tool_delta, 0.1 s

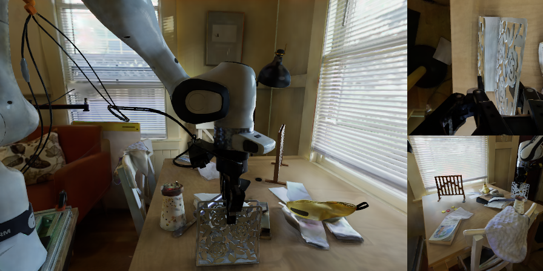R 64 290 436, -2 100 -3, -12 2 99, 35. Camera 424, 0 21 98, 100 -1 0

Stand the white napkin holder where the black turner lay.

R492501502498498501465
